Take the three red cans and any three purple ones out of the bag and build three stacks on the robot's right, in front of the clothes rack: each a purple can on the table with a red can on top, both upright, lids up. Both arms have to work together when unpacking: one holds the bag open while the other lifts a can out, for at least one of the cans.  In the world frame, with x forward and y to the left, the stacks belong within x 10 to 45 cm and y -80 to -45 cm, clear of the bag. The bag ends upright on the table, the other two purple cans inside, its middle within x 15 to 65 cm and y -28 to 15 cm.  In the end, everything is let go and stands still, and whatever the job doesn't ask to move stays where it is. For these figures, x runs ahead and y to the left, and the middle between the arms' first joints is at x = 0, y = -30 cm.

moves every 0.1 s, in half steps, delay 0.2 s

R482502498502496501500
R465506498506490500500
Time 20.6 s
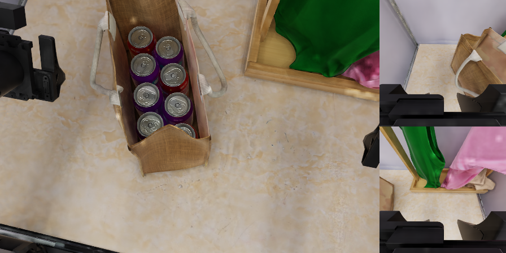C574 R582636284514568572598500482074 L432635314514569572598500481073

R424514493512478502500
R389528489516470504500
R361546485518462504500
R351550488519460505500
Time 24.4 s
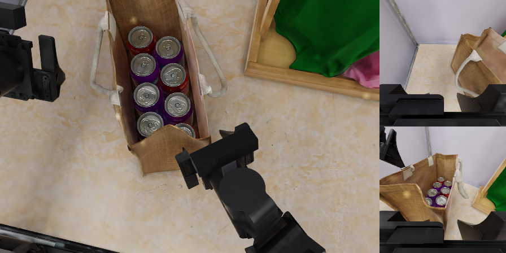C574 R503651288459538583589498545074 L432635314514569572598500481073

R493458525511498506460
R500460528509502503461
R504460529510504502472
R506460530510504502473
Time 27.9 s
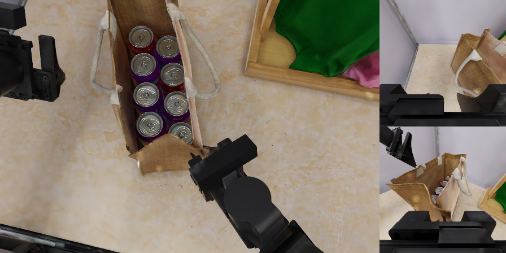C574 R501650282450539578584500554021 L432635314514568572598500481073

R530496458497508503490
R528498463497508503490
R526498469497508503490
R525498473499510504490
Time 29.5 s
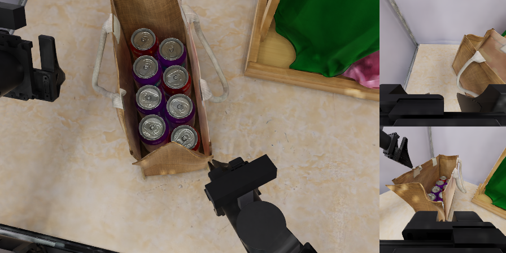C574 R508648277457537582589501546003 L432635314514568572598500481073

R480514491496486499500
R500500500500500500500
R500500500500500500500
hold
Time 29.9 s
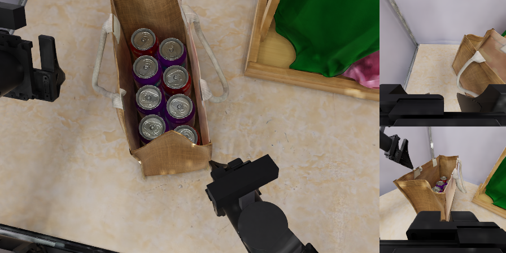C574 R507648277456537582588502547000 L432635314514568572598500481073

hold
R503498503
R504492506497502497500
R507482511494502493500
R510470519491500490500
R516456525488500487500
R523456525483500483500
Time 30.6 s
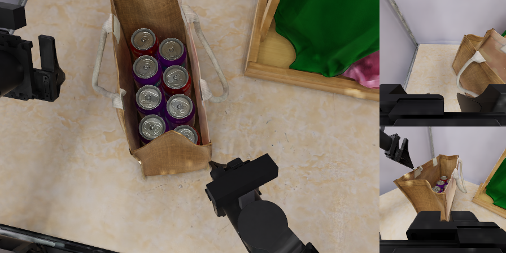C574 R507646277456538581588502547000 L432635314514568572598500481073

R528468517475498476500
R536478507470496472500
R543482499466494471500
R551484489464492470500
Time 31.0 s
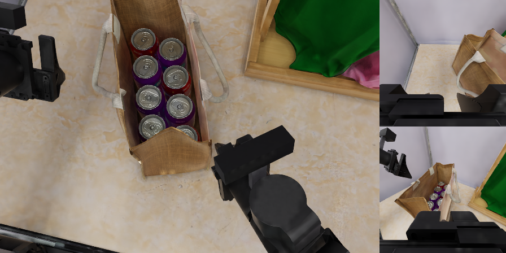C574 R509634282458541581590503544000 L432635314514568572598500481073

R552486481464492470500
R551490472463492472500
R548496467465492474500
R544504467466492477500
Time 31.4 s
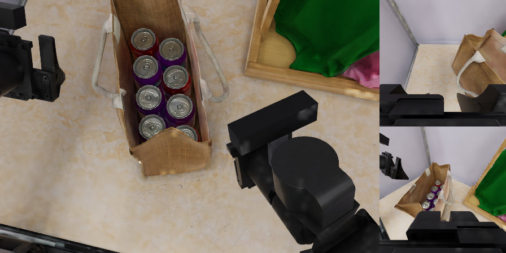C574 R516624283462552576590502544000 L432635314514568572598500481073

R539512469469492480500
R526518475475492482500
R518522481482494485500
R510522489485494488500
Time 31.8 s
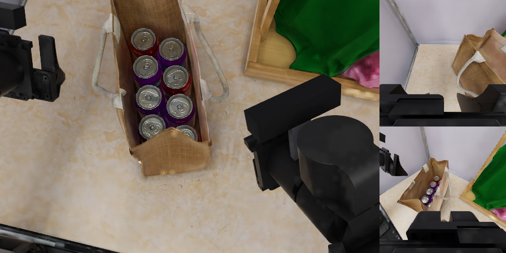C574 R521619280464561570589501545000 L432635314514568572598500481073

R508518495489494490500
R504514499493494491500
R506510502495496492500
R505508504496496492500
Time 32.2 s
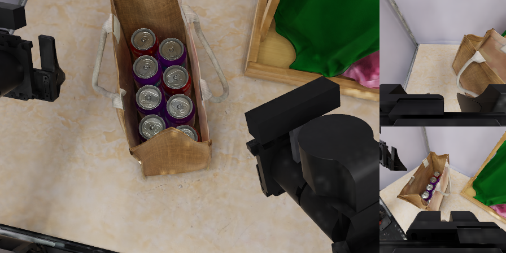C574 R522621278464566567589502546000 L432635314514568572598500481073

R505508504496498494500
R504504501
hold
hold
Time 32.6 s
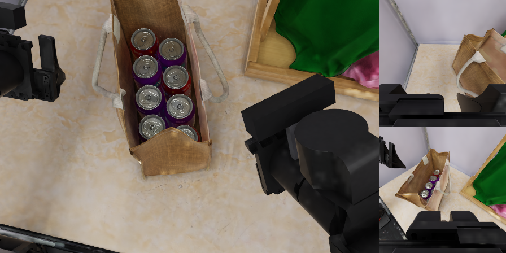C574 R523622278465568565588500547000 L432635314514568572598500481073

L505486498498494493500
L509470493494488487500
L521436484489472472500
L533414474481460459500
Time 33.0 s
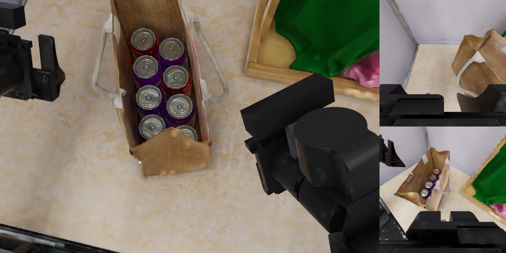C574 R523622278466569564588500547000 L432634314514568572598499482073

L558430464471458457500
L576460455459458460500
L600514449450468473492
L608548450448474485492
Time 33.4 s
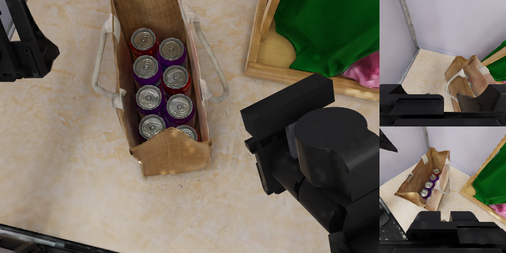C574 R523622278466569564588500547000 L437616314517562577598482493073

L597564457455478496494
L578560467461480503500
L545546480473480505500
L526532488481484506500
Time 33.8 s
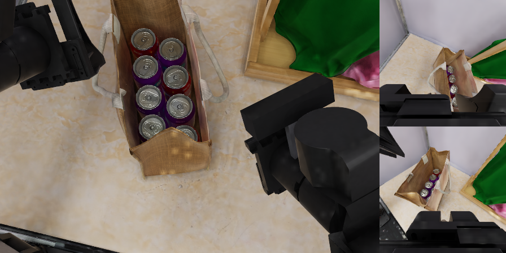C574 R523622278466569564588500547000 L459615308522572565595468504061

L505528491485486507500
L499524496488490509500
L496524499489492507500
L496526499490494509500
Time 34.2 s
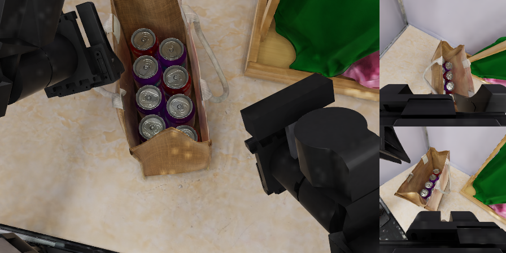C574 R523622278466569564588500547000 L465616306520576562594468510060

L497526497490496509500
L497526497490496509500
L497522497491498507500
L499514497494498504500
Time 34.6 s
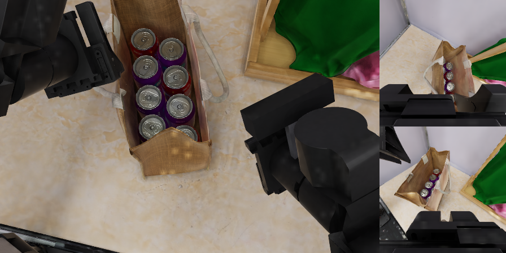C574 R523622278466569564588500547000 L465617306518576562594468512060

L498504499
hold
hold
hold
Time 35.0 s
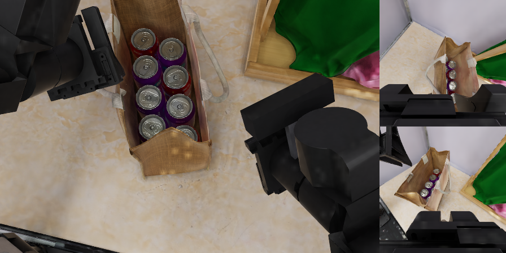C574 R523622278466569564588500547000 L464620305514580559595472515060

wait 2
L501512515
L502526530
L506552553
L513576571
L514578567
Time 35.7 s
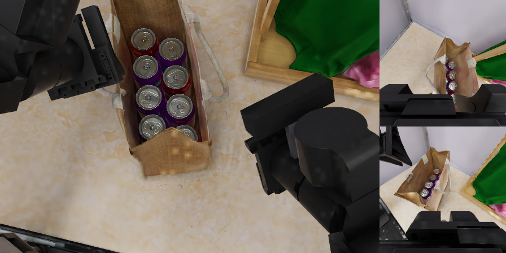C574 R523622278466569564588500547000 L464620306514579559595472515060

L515560557
L514528537506506496470
L510508525507506494470
L506506517504504495482
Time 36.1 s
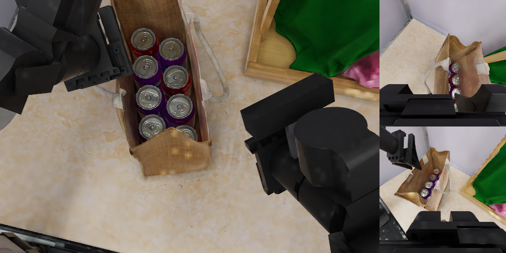C574 R523622278466569564588500547000 L465631313511581557595475517060

L502510511501504496500
L502510511
L501510509
L502510507
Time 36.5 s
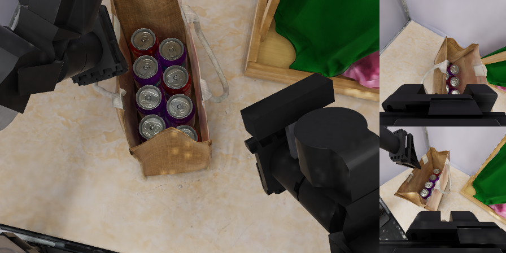C574 R523622278466569564588500547000 L466630315512580559595473516031

L501510503
L502506501
L502502501501502498471
L500500500501500498471
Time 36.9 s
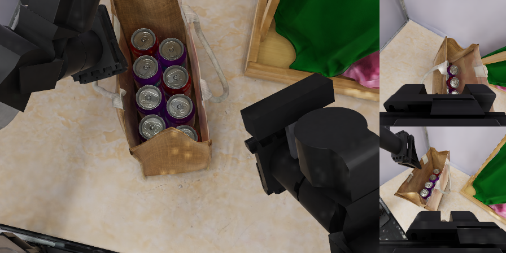C574 R523622278466569564588500547000 L466632316514579559595472515029

L500500500500500500484
L508494503503500497492
L508494503503500497493
L508494503503500497493
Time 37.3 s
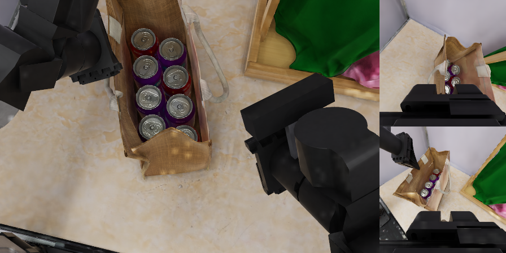C574 R523622278466569564588500547000 L465633316513580558595473515008

L505494504
L505494504
R490496516500494500514 L505494504
R478494530500488500510 L505494504
R454486566499476497531 L505494504
R437490592496464494517 L505494504
R420492607494456493538 L489496502503500491493
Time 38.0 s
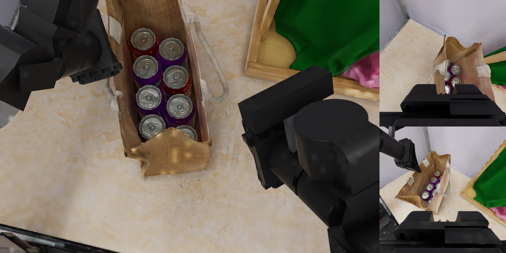C574 R520619282463567565587500549017 L465633316513580558595473515007

R417500599492450493524 L473498499504500482493
R404508571493446495525 L447504493505502468493
R394512551496444501507 L427508490508502456494
R378524519500444506506 L431516492509504446500
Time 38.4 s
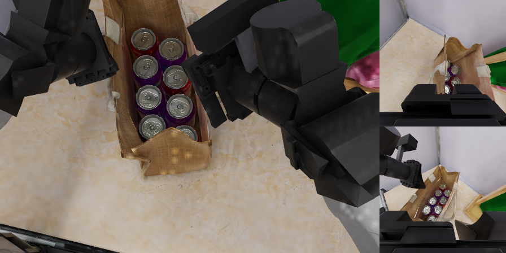C574 R505613303451564560577499564061 L463633316517579559593468516006

R361532500504444512500 L445520493513506441500
R360560481499448508500 L459522496512508443500
R363566490502454507500 L463524497513508447500
R401596504498466495500 L471518498508506460498
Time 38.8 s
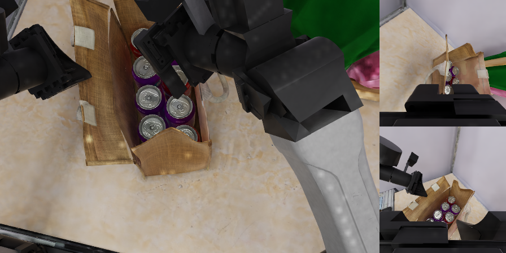C574 R487613311435558549560500580069 L451637314538568563579441516002

R436622511494476483500 L477514500505504474498
R473648503486486467500 L485506501502500488498
R494660493482490457500 L487502502
R518638462478494449500 L487502502
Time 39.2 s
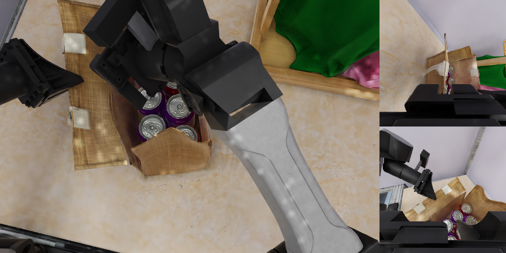C574 R472626310428559536547502588069 L448640313555555564564424511002

R539618433474496442500 L486500503
R552596421477498447500 L486500503
R555586426479498452500 L484500503501496504498
R549578448486498463500 L486500503501496504498
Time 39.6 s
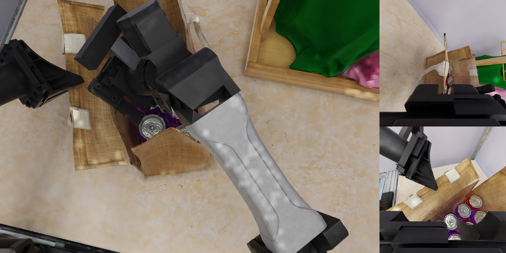C574 R471643306439574528544502590069 L448640313556553564562422510002

R535542474497498480500 L487500502
R524504492505498491500 L489500502
R513478500511498498500 L490500503
R509468503513498500500 L493500502
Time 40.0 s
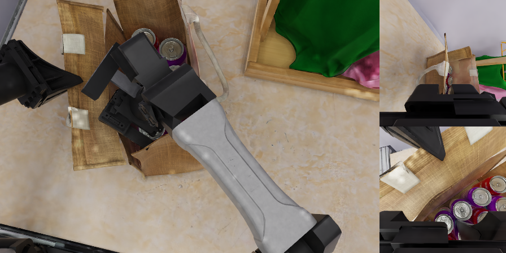C574 R476658298453587518544506589069 L447640313556553564562422510002

R513472500511498498500 L493500502
R514480497508498496500 L495500502
R515486495506498496500 L495500502
R513488494504498495500 L495498502
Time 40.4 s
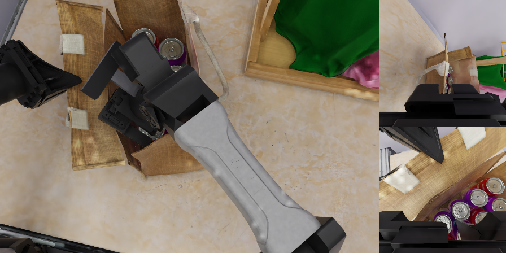C574 R475657299452586520545504589069 L447640313556553564562422510002

R508492496 L495500502
R504496495 L497500503
R502500494 L497498501
R500500494
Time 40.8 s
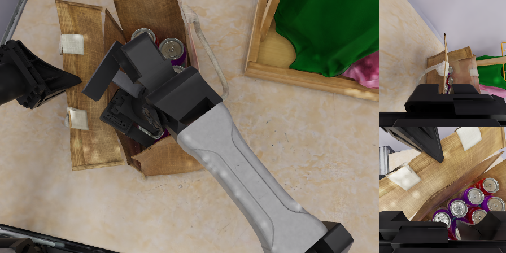C574 R477655299453586522544501590069 L447640313555553564563423510002

R500500494
R502500494
R502500494
R501500496
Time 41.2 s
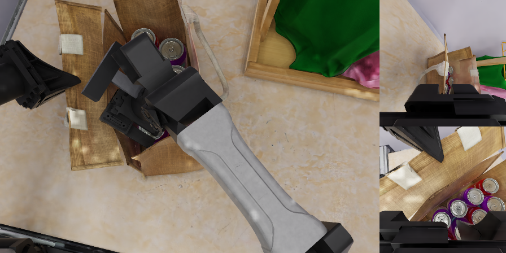C574 R477655299454586522544500590069 L446640313555554564563423510002

hold
hold
hold
hold
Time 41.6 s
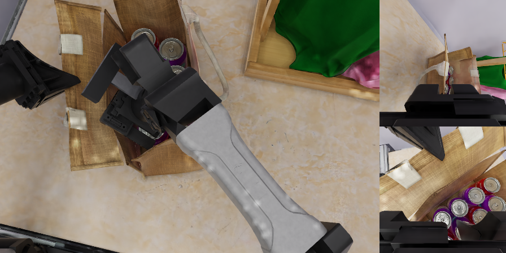C574 R477655298454586522544500590069 L446640313554554564563423511002

hold
hold
hold
hold
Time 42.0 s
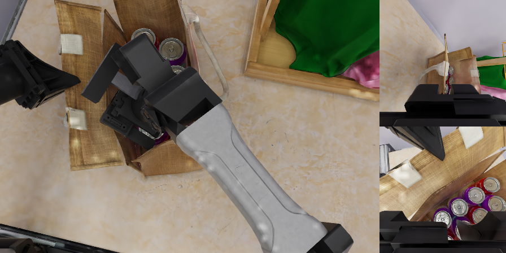C574 R477655298454586521544501590069 L446640313554554564564424511002

hold
R501510496
R503518492
R503518492
R499512496
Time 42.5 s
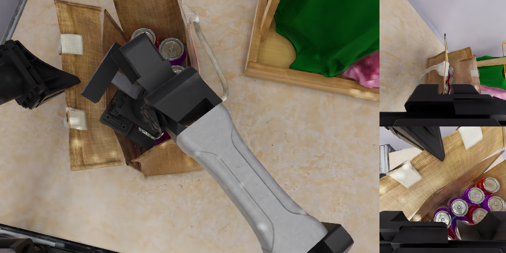C574 R477655298454586521544501590069 L446640313554554564564424511002

R496504501
R496500501
R498512499
R498522499
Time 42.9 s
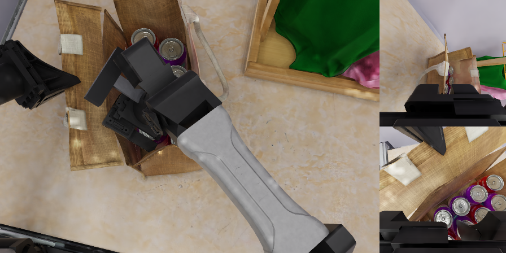C574 R478657297455587521544501590069 L446640313554554564564424511002

R498534499
R496542501
R496540501
R496534501
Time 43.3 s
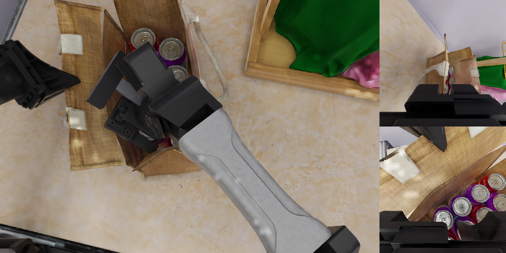C574 R478659297455586521544501590069 L446640313554554564564424511002

R496520501
R498512499
R499508496
R501508496
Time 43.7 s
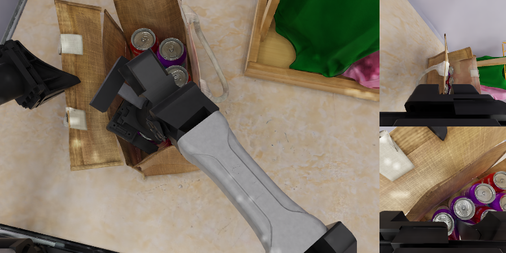C574 R478664297454586522544501590069 L446640313554554564564424511002

R502508494
R502508494
R502508494
R502508494
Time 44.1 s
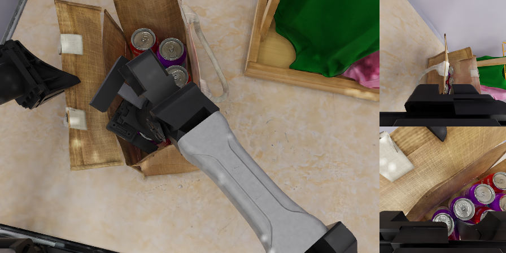C574 R477664297454586522544500590069 L446640313554554564564424511002

R502508494
R502506494
R502504494
R501504496
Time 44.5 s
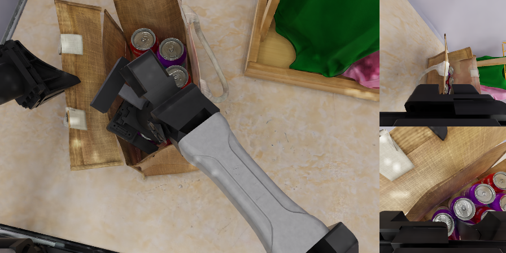C574 R478664297454586522544500590069 L446640313554554564564424511002

R501502496
R501502496
R501502496
R501502496
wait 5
R501502496500500500460
R501502498500500500460
R502502501500500500460
R502502501500500500460
